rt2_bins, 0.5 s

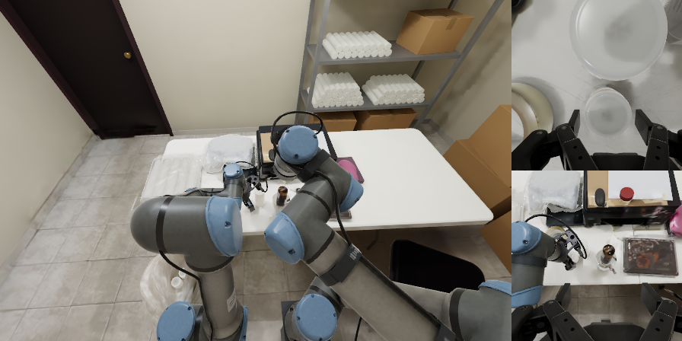R 372 -139 434, 47 -1 -88, -1 -100 1, 87. L 513 -1 41, 9 -15 -98, -87 -50 0, 70. Camera -82 -50 982, 66 0 -75, -4 -100 -3

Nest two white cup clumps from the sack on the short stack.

0 128 128 128 128 128 128 1 67 201 149 133 130 128 51
